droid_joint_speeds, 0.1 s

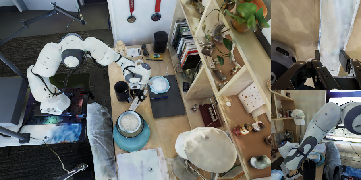R joints 23 41 -21 -104 -4 128 132, 584 -19 24, -21 -29 -93, 81 -58 -1, 41. Camera 543 -564 1273, 3 46 -89, 100 -7 0

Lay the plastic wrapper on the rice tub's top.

[0.01, 0.00, 0.00, -0.01, 0.01, 0.01, -0.02, 0.98]
